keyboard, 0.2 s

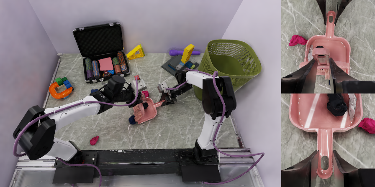R 141 807 425, -77 59 -25, -31 -1 95, 26. L 16 704 393, 82 47 34, 39 -1 -92, 22. Camera 858, 2 86 52, 100 -2 0

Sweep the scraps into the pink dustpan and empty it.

R> x26 L> a17 r17 s6 x22
